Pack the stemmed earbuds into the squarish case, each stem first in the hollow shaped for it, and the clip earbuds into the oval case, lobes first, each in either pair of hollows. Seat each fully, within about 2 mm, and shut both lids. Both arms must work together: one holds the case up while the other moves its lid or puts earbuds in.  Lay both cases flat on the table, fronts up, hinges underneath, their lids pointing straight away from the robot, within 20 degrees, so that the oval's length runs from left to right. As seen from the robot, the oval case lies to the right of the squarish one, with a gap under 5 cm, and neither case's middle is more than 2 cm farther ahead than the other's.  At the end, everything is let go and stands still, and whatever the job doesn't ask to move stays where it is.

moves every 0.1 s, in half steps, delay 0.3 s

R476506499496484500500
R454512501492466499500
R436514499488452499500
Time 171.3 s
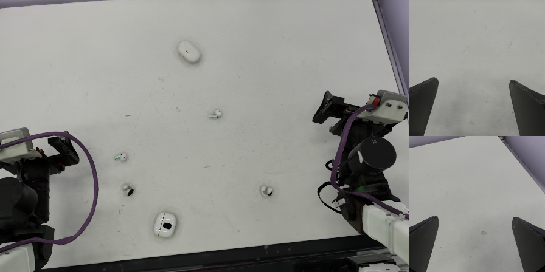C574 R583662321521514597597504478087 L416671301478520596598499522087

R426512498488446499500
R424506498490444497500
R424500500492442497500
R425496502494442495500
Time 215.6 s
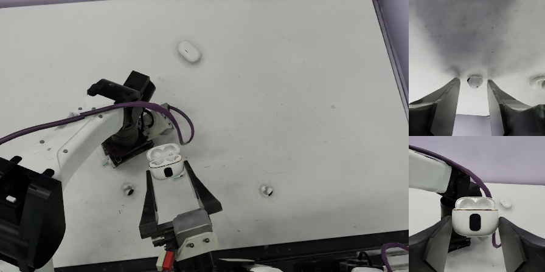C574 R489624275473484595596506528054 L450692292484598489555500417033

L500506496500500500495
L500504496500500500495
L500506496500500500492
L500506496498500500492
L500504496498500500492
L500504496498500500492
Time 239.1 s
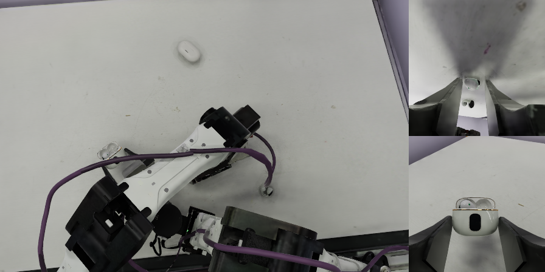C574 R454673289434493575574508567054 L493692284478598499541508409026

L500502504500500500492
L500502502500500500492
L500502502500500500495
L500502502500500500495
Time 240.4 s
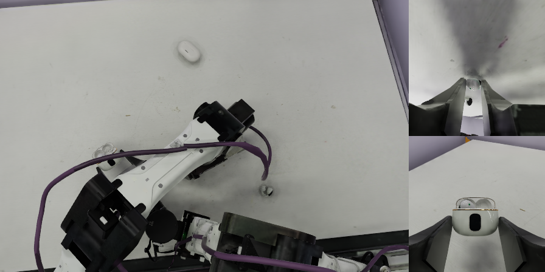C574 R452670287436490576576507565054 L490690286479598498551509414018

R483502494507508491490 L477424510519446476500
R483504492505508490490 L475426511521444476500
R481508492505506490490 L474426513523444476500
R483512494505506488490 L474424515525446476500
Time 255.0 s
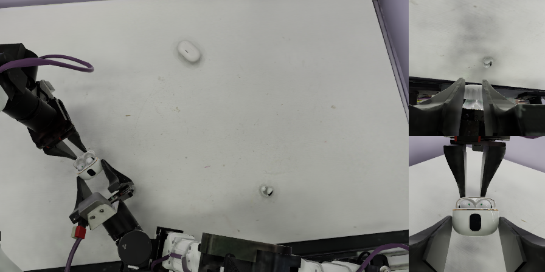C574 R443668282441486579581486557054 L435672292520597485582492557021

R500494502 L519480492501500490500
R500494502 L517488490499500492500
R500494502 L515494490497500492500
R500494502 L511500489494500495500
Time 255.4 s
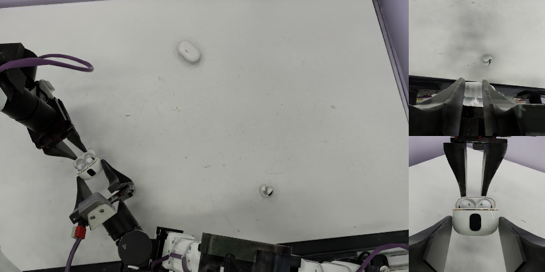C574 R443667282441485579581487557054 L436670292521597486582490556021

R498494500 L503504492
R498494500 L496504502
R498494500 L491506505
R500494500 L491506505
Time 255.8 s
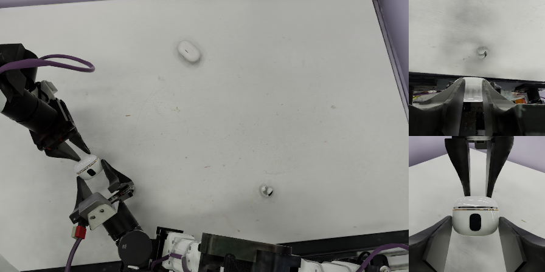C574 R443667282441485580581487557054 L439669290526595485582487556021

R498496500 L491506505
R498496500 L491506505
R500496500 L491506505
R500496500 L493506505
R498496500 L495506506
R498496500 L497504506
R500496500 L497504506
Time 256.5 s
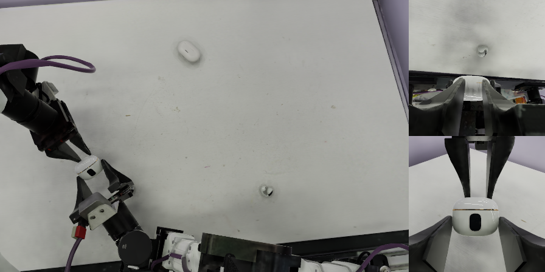C574 R443667282441485580581487557054 L439669290526595484582487556021

R498496500 L498504504
R500496500 L500504504
R498496500
R500496500
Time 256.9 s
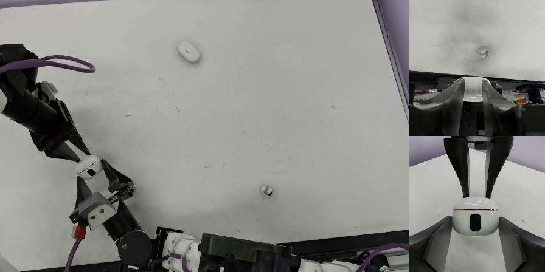C574 R443667282441485580581487557054 L438669290525596485582488556021

R498496500
hold
R500504502496504498490 L491488505
R502514504493506493490 L483474510496502500500
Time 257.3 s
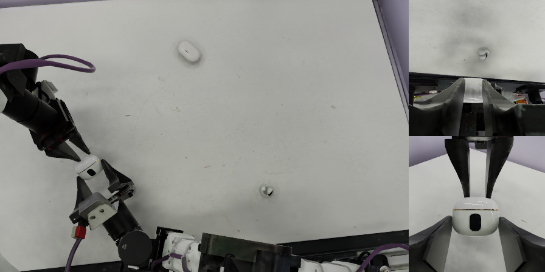C574 R443667282441485580581487557054 L438669291524596485582488556021

R505530511481516486490 L477466528502506502500
R508544515472524481490 L472464539510510505500
R514546520464532480490 L475474544519516510510
R518540522458536481490 L481484548525522515510
R526534523456538483490 L486492555531526515524
R531532525456540483490 L489496567539530516517
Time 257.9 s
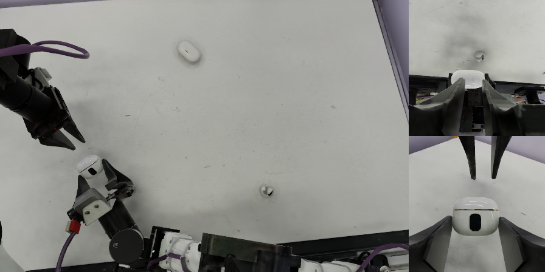C574 R443672283445494583583485554054 L436665297523597490583486554022

R541534529454540483490 L496498574543532515527
R551540532454540483490 L500496576547532513516
R562540539452542483490 L498492578549532511527
R570536542454544483490 L498490578549530509517
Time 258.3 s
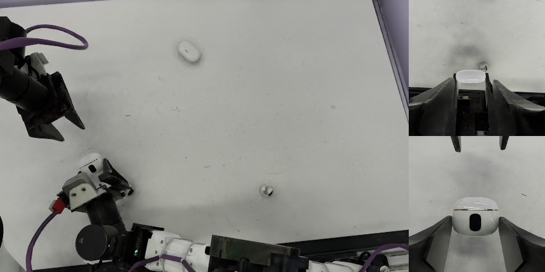C574 R442675285456514589589490545054 L433664303516599500589486544048

R568530543453542487490 L498482576550530507518
R564536539453540487490 L500474576554532506507
R560554522463528484490 L502468561544526505500
R555580516468524482490 L504464559544524503500
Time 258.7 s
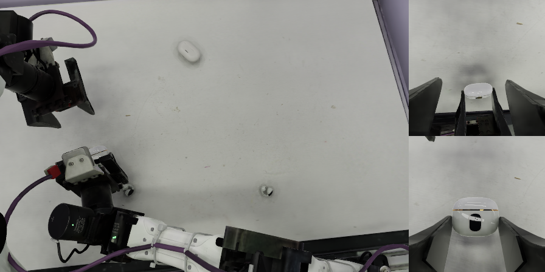C574 R445674292473537589595499530054 L433668313513598516594483528080

R551600507472518481490 L504460557542522500500
R539592512475516485490 L506464553540522500500
R531570509483512488490 L508462541532518497500
R527556509491510489490 L507462531526512497500
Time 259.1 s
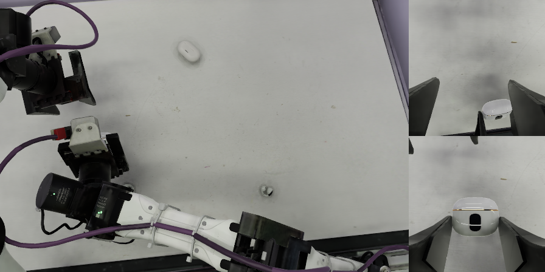C574 R448673297481548586598504520054 L432668319513595528597482517084

R523552507497508490490 L506462523521510496500
R520556502499506490490 L506464515518508498500
R520560502499506490490 L507464513516506498500
R520564504499506490490 L507466513516506498500
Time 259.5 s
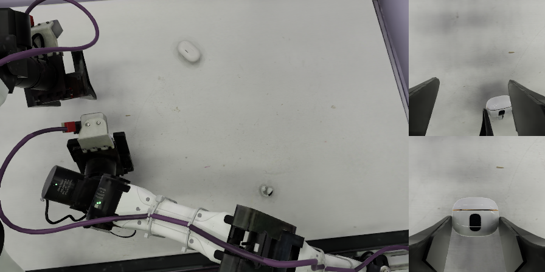C574 R450679298484555582599504516054 L432668323514593534598481510084

R520566502499506488490 L505468511514504497500
R524566503499506486490 L503478508510504497500
R524562501499506486490 L504492504
R524554501499506488490 L502506500
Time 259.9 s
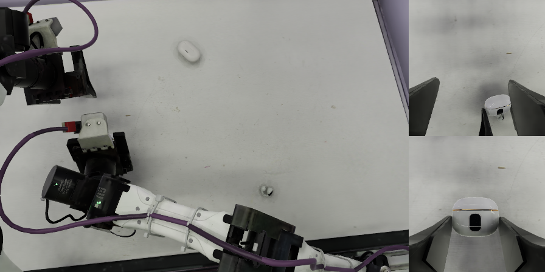C574 R449679298484554582599506516054 L432666324515591538598481507084

R524550503499506488490 L500510498
R524550501499506488490 L500510498
R526550501499506488490 L500510498
R524546501499506488490 L500510498
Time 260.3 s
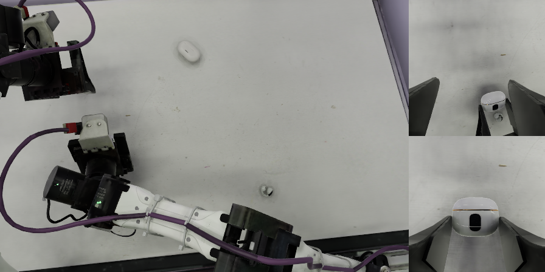C574 R449681298484554582599505516054 L433663325517589542598479505084

R522534502501504490490 L498508498
R516514504503504494490 L498508498
R512498505504504496490 L498508500
R503488506 L500508500
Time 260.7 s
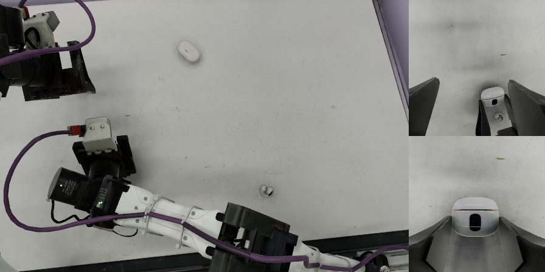C574 R450686298486556582599502515054 L433663325517589542598479505084

R501488506 L500508498
R500488504 L500508498
R498490502 L500508500
R498492502 L500506500
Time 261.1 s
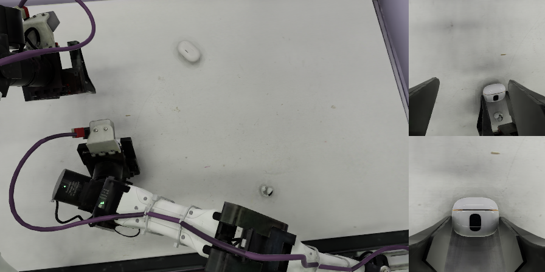C574 R452688298489556582599499513054 L433663325517589542598479505084

R498492502 L500506500
R496492502
R498492502
R498492502
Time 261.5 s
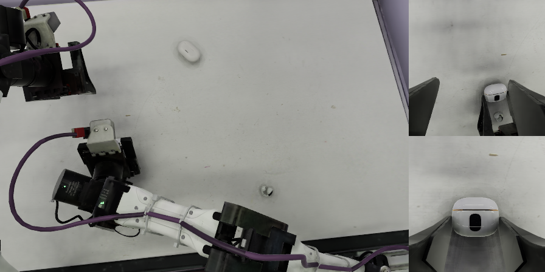C574 R452688298490555583599499513054 L433664325517589541598479505084

R498492502
R498492500
R496492500
R496492500
R496494500
R498496500
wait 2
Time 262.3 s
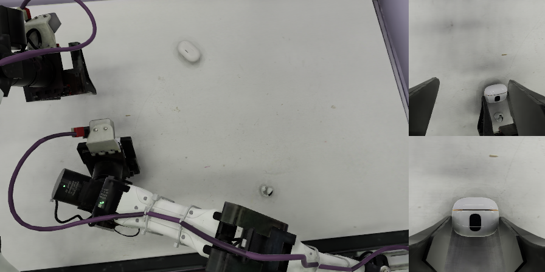C574 R452688298489555583599500513054 L433664325517590541598479505084

R500500498498500500517
R500500498498500500517
R500500500498500500517
hold
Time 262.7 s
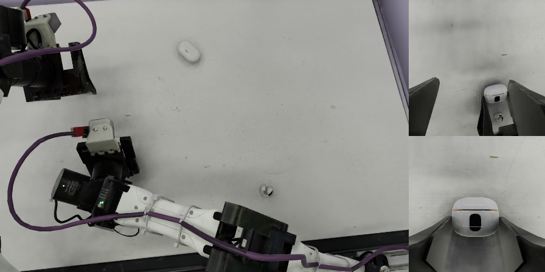C574 R452688298489555583599500513054 L433664325517590541598479505084

hold
hold
hold
R503488490 L504498504502500502500
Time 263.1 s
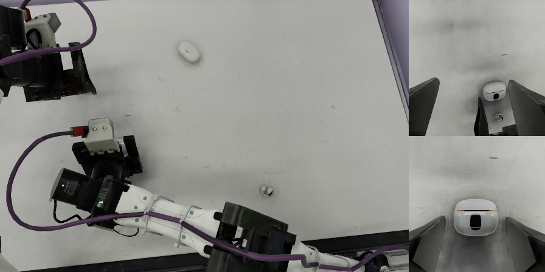C574 R452687298490555583599499513070 L433664325517590541598479505084

R508472483498500498500 L505498511504502502500
R518460478494504497500 L524502525510510505500
R527446473492510499500 L542504539515516506500
R545436475487522505500 L565510555523524508500
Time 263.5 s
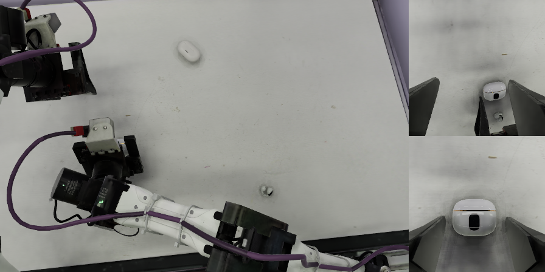C574 R453687298490556583599499513070 L433664325517590541598479505084

R563438475483532506500 L579512567527530509500
R559452478485528506500 L560506561525524507500
R567466475481532506487 L558504564527524507500
R577478478477536508487 L557502566530526505500
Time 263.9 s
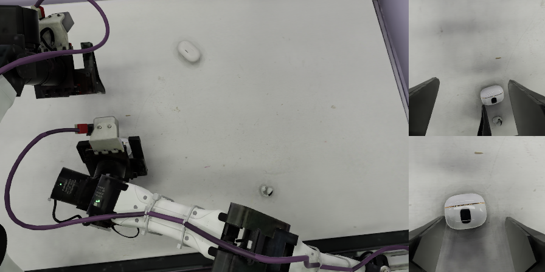C574 R457684296497559581600497506070 L439666327519589542598481498084

R562482484479528506490 L546496559528522505500
R566478487479532510489 L558498562528524505500
R568476483479534512489 L568500563530528503500
R554478482481528512493 L554496558528524503500
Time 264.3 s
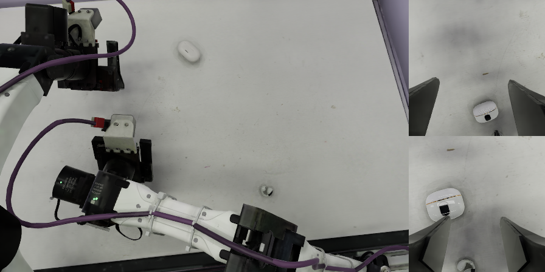C574 R466680294507565576600500491058 L449669333522586547597483485084

R565480479479530512489 L564500559528526501500
R575490478477532510490 L570498562530530499500
R569502475479528506493 L560494559528526499500
R573502476477530506489 L574496558530530497500
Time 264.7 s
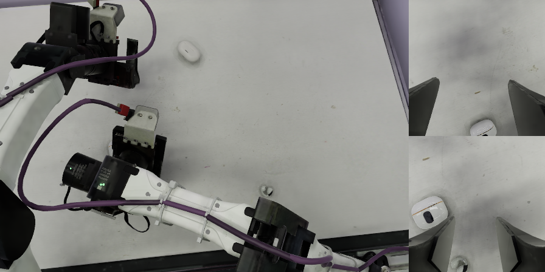C574 R472676294514571570597505475046 L457671339526582551595487473084

R575502476477532510490 L580496559531532495500
R567502473479526508492 L571492556529530495500
R573498476479530510489 L578494559531532493500
R571496475479532512489 L584494559531536491500
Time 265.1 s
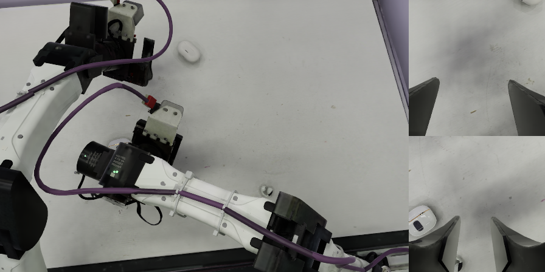C574 R481675294519576562592509461031 L464673344531578554592490462084

R565502473479526510492 L577492554529532491500
R571502473479530510500 L585494555531536491500
R573502472479530512500 L587496553529536489500
R565504471479526510500 L577490550529532489500
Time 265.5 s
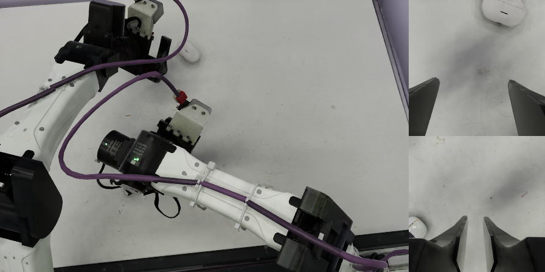C574 R490673293523582553584511447017 L474675351539573557586493450084

R567502473481526512500 L573492548527530489500
R559502474483524512500 L564492539525528491500
R557506472483524510500 L562486541525526491500
R545506475485520510500 L555486534523524490500
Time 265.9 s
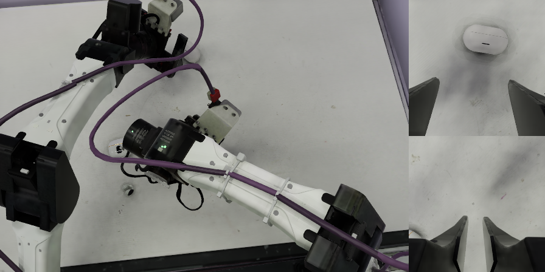C574 R500672293524587543573513433017 L484678357550566556578495437084

R537510478487514507500 L542490523519518492500
R533512475487510505500 L531492515515514494500
R529512477490508503500 L523492512513510495500
R526512479490508503500 L521496512511508495500
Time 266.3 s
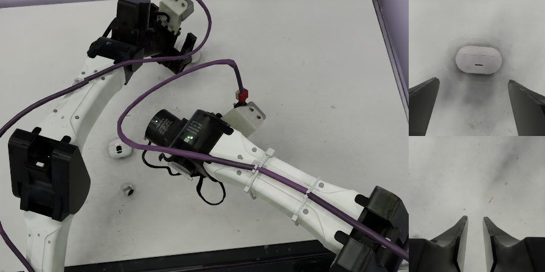C574 R507670292524590537565514425017 L489679361555561556573497431084

R526510481490508503500 L521500510511508495500
R528512481490508501500 L521500510511508495500
R528512479490506501500 L521500510511508495500
R522512478492504501500 L519500508508506497500
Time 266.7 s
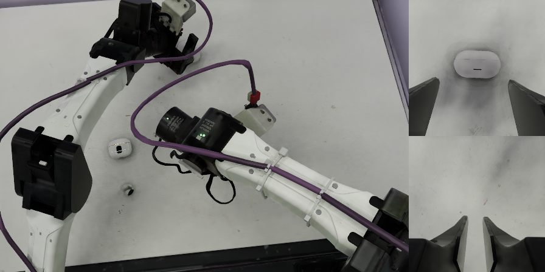C574 R510670292524591534561514422017 L490680362557560556571498430084

R514512477492502499500 L519500506508506497500
R510512481492500499500 L517500506508506497500
R508514481492500499500 L517498506508506497500
R508514481492500499500 L517500506506506497500
